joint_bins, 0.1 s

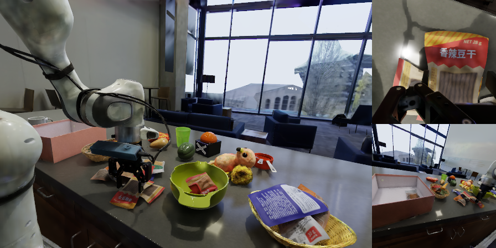R joints -6 -23 -10 -173 -8 147 -18, 284 -72 29, -4 -1 -100, -16 99 0, 76. Camera -127 -444 382, 89 39 -23, 41 -91 4

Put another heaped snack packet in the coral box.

128 129 128 128 128 129 128 221
